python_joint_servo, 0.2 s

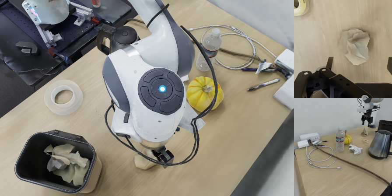R joints -8 49 -9 -70 7 117 85, 724 -185 119, -3 0 -100, 98 -22 -3, 88. Camera 825 -312 743, -30 34 -89, 75 66 0
arm.servo_j([-0.141, 0.860, -0.156, -1.220, 0.120, 2.046, 1.480])
arm.gripper.move(0.088)

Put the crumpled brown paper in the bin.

arm.servo_j([-0.148, 0.955, -0.143, -1.228, 0.138, 2.172, 1.453])
